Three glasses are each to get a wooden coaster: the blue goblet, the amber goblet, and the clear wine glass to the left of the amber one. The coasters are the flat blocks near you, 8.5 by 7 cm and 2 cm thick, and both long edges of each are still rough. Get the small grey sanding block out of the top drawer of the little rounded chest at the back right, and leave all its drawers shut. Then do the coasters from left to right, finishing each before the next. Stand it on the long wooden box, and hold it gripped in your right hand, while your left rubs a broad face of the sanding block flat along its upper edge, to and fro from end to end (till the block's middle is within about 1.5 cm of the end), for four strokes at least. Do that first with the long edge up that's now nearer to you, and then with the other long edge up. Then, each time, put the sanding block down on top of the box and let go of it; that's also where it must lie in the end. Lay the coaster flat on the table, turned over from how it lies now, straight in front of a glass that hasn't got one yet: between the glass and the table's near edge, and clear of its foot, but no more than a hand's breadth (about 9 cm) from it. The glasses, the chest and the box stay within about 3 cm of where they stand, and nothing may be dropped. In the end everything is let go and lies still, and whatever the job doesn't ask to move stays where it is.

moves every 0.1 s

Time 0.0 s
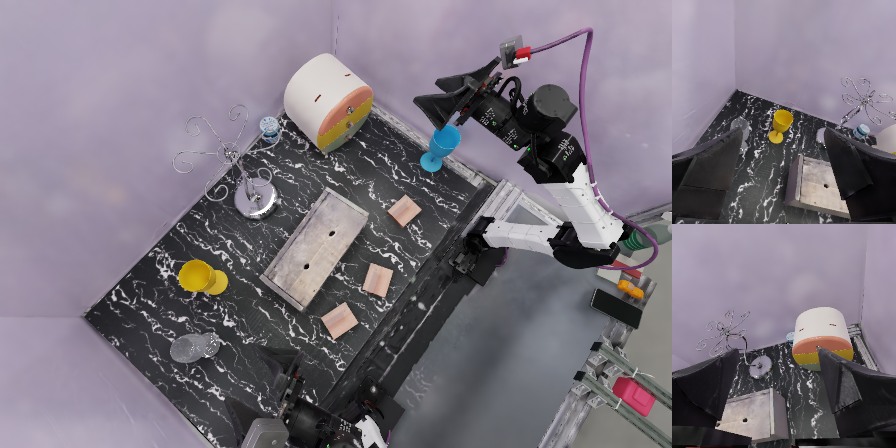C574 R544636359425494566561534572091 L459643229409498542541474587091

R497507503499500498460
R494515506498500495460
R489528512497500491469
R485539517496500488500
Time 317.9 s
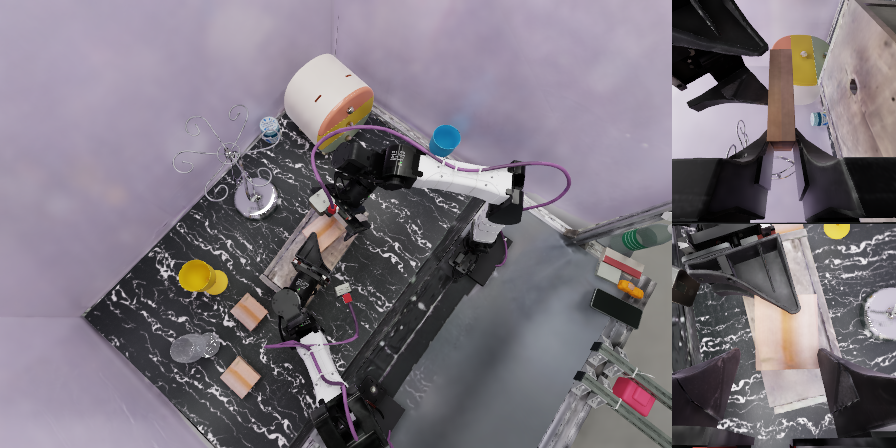C574 R496700305441561447435503576088 L487706302550502587504600495021

R500510503500498498500 L511488500505505503490
R500510503 L511488500505505504490
R500511503 L511488500505505504490
R500511503 L511488500505505504490
R500511503 L511488500505504504490
R498512504500497498500 L511489500505504503490
R495512504499497497500 L510489500505504503490
R493513504499497497500 L510489500505504503490
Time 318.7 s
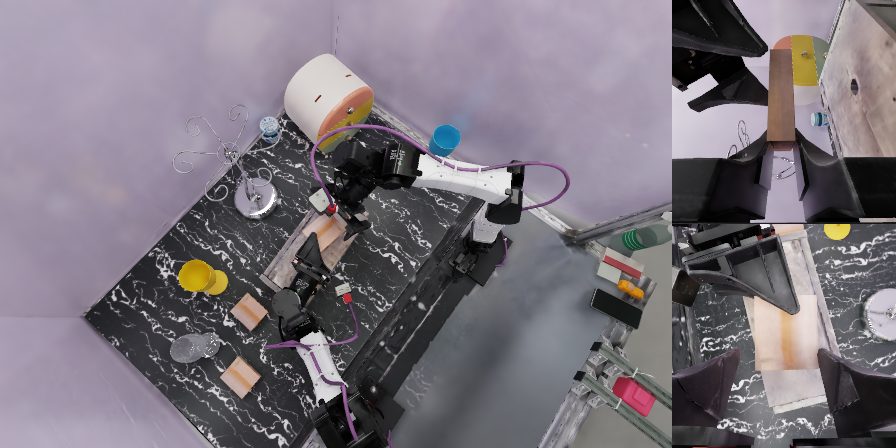C574 R495701305442561446434505575088 L489704302552500585501600499021

R494514503499497497500 L510490500504504503490
R497505503 L497504501496498498490
R495493507504499505500 L494509502493497496490
R495491508504499506500 L493509502493497495490
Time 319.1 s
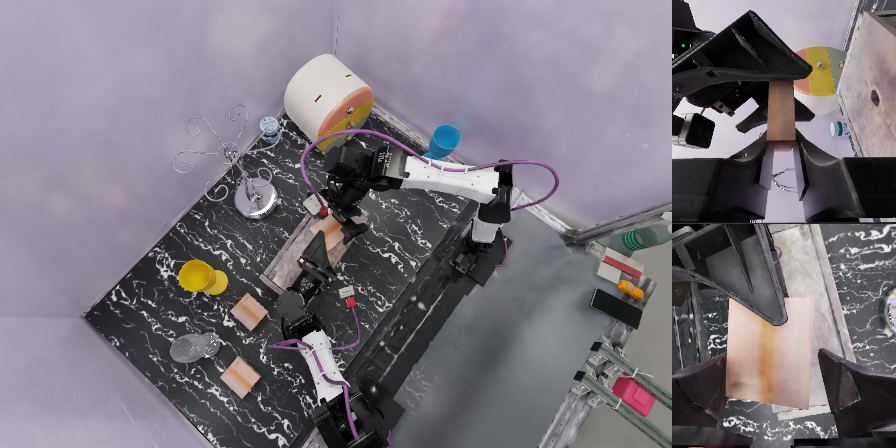C574 R496706304447563443434512574089 L492700302556497583496600506021

R495490508504499506500 L493510502493497495490
R495490508504499506500 L494510501493497495490
R495491507504499506500 L494511501493497495490
R495492507503499505500 L494511501493497495490
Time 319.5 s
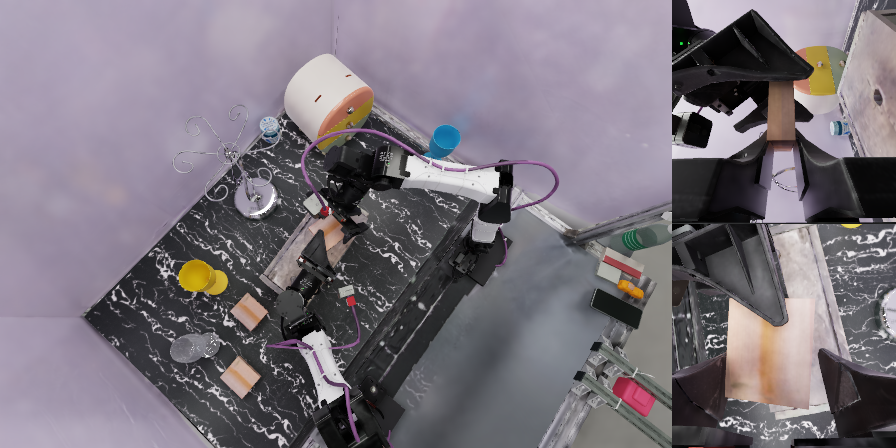C574 R495705304447563443433510574089 L491699302555498583497600505021

R496494506502500504500 L495512501494497495490
R497495506502500503500 L496512500495498496490
R499496505 L497512500496499497490
R499496504 L497511500496499498490
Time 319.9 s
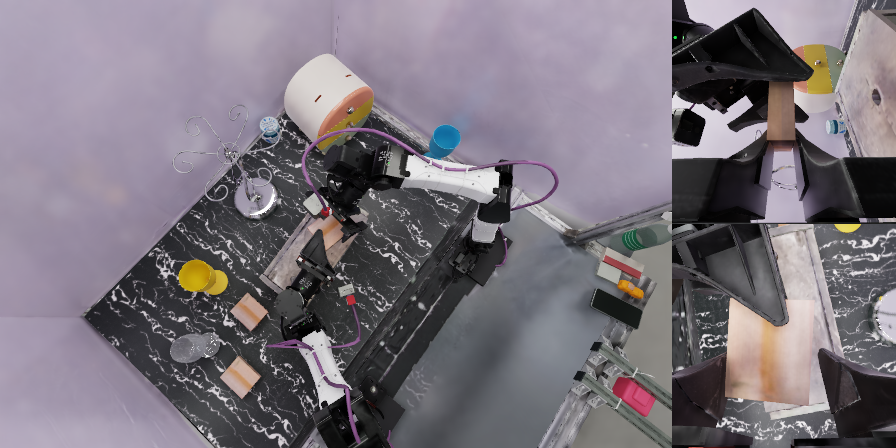C574 R494704305446563444432507573089 L491700302554498584499600503021

R500497503 L498511499497499498490
R500497503 L498510499497499499490
R500497502 L499509499
R500497502 L499509499
R502495501 L499508499
R504494501500502501500 L499508499
R506492500501503502500 L499508499
R508490500502503502500 L499508499
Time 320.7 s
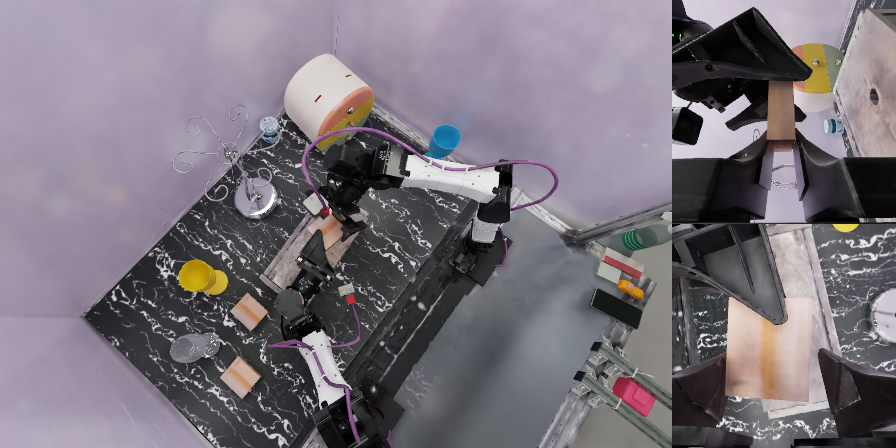C574 R494705305445563445432506573089 L490700302554499584500600502021

R511488500502503502500 L499508499
R512487499503504502500 L500507499
R513486498503504502500 L500507499
R514485497502503502500 L500507499
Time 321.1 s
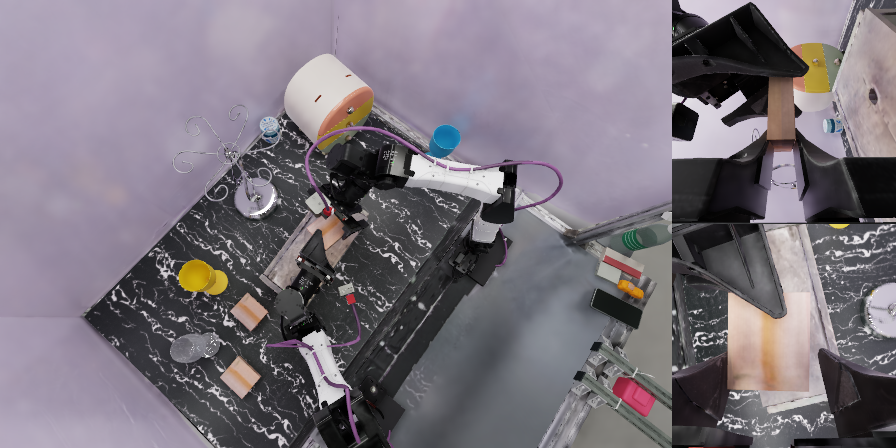C574 R495704307444564448434502575089 L490700302553499585500600502021

R512487495500502502500 L500507499
R511489493 L500507499
R510490492 L500507499
R509490492 L500507499
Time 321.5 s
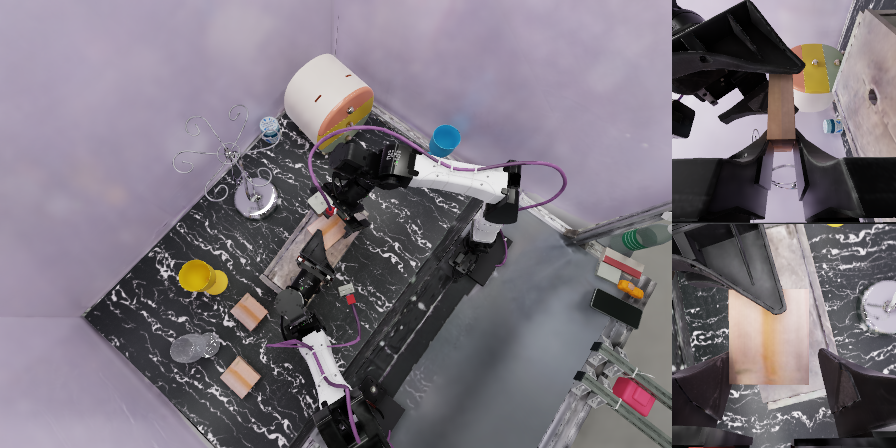C574 R496703307443565450435500576089 L490700302554499584500600502021

R509490492 L499507499
R509490492 L500507499
R508491492 L499506499
R505492492 L499505500
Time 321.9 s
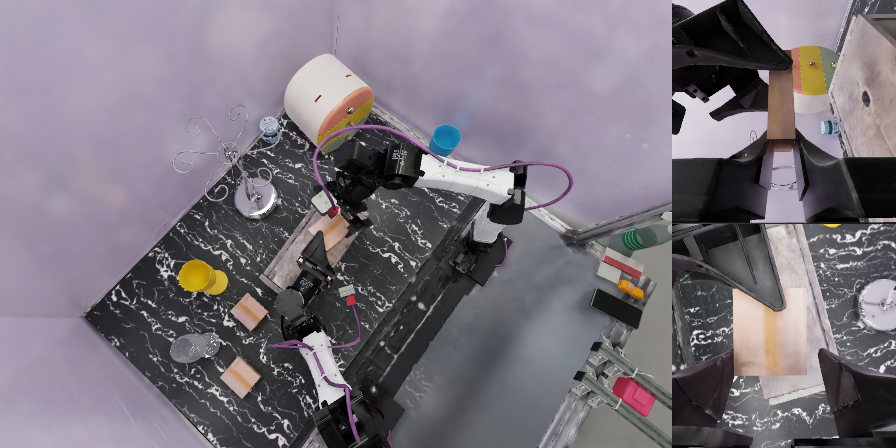C574 R497701308441565451435498576090 L491702302554500584500600501021

R502497492 L498501501
R501502492497499498500 L498500502
R500505493498499498500 L497499502
R500505494498498498500 L497499502
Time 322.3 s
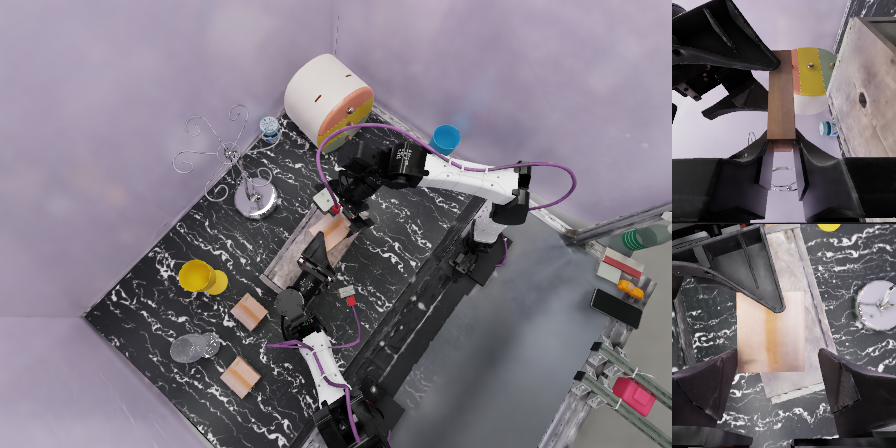C574 R498699307439563452437498577090 L491702301555500583500600500021

R500505495 L496499502
R500504496 L497498502
R500504496 L497498502
R501504496 L497498502
R501504497 L497498502
R501504497 L497498501
R500505497 L498498501
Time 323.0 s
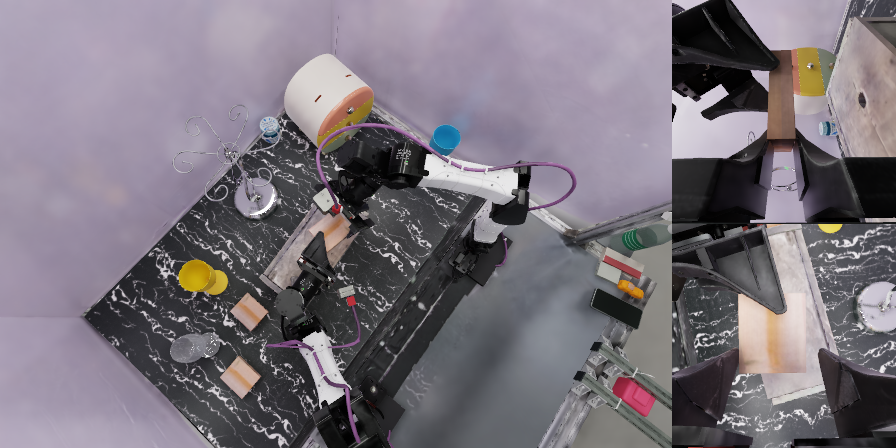C574 R498699307440563451436499577090 L491703301555500583500600500021

R500505498 L498498501
R501504499 L499498501
R501502499 L499498501
R502500499
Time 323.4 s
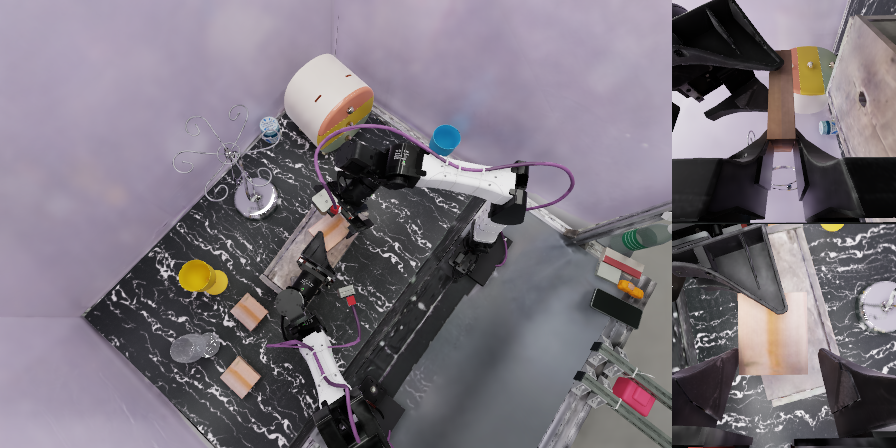C574 R497700307440563450436500577090 L491702302554500584500600500021

hold
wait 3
R501500500500500500460
R501500500500500500460
R501500500500500500460
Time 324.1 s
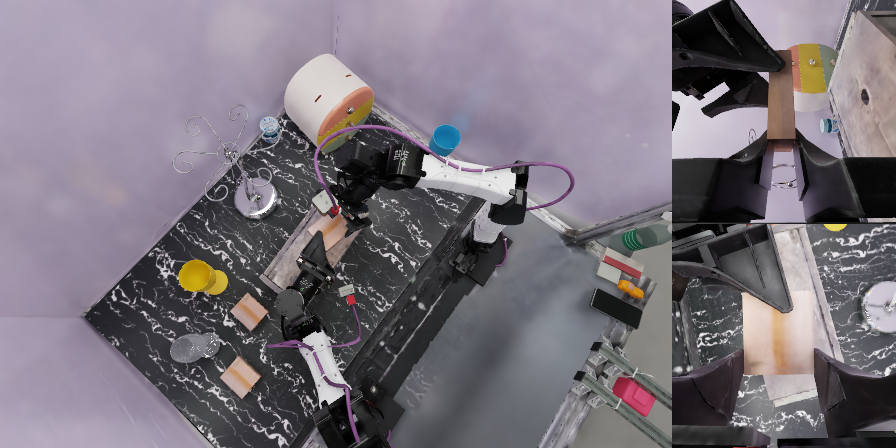C574 R498700306441563450436501576073 L491702302553500585500600500021

R500500502501501500460
R500500502501501500460
R500500501501501500460
L501500500500501500540
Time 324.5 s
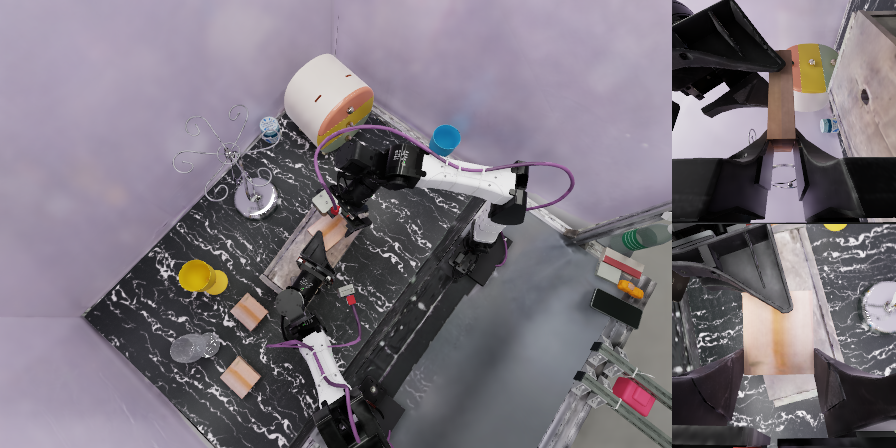C574 R498700306441563450436501576073 L491702302553500585500600500022

L501500500500501500540
L501500500500501500537
hold
L501502500
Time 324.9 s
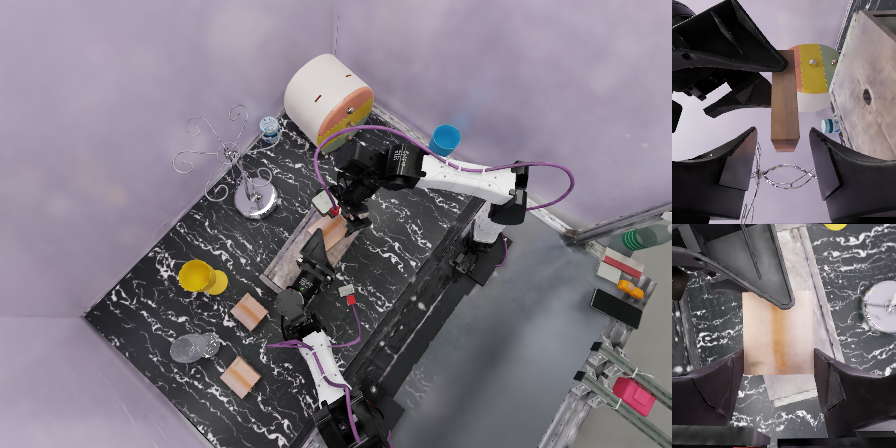C574 R498701306441564450436501576073 L491702302554500584499600501059

R500499502
hold
L497501495
L494500490
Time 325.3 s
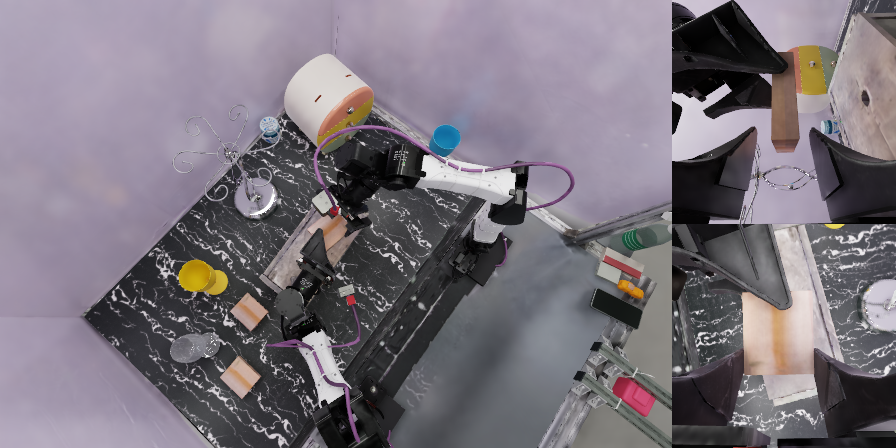C574 R498701306441564451436500577073 L491702302555500584500600501059

R503498503 L486501477
R506498505 L478501466
R506498505 L483501469
R513497510499503499490 L492498472
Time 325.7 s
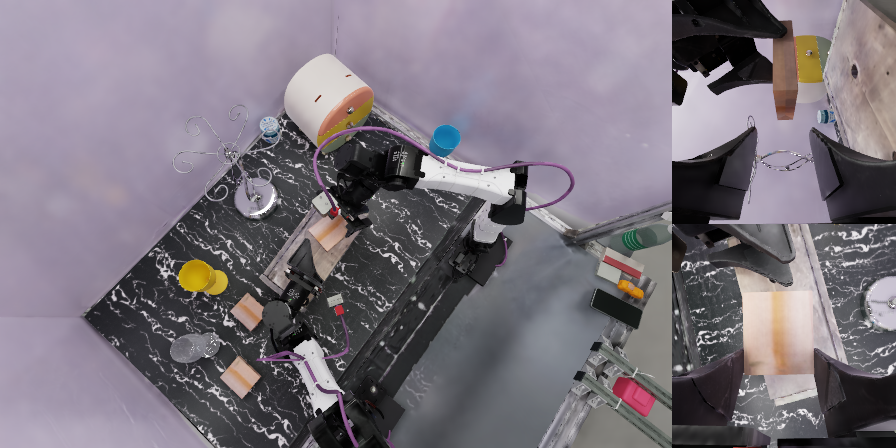C574 R499702306442565450436502577073 L483703295552500585500600500059

R519494514499505498490 L500496478
R525493518499512493490 L503499483
R528492519498517490490 L502499487
R529495518498521486490 L502500491
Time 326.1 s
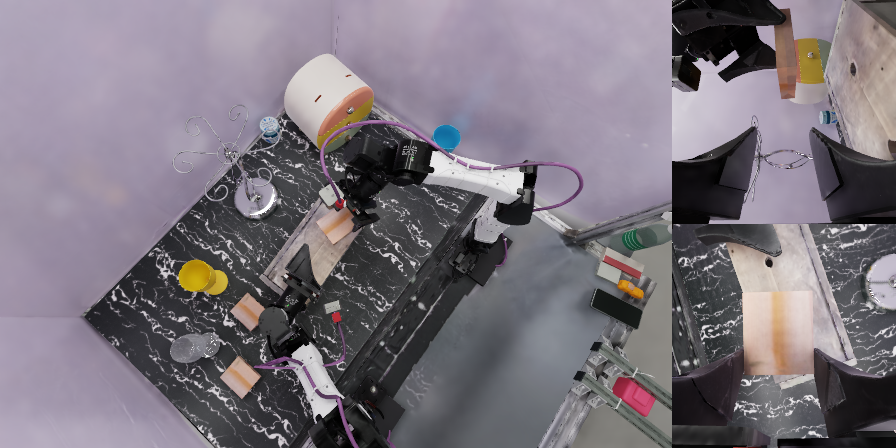C574 R504701311442568456443505582073 L483702292555500584499600501059

R530498518497524484490 L503500492
R531500518497527483490 L503500492
R532500519497528483490 L502500493
R533499519497529483490 L502500494
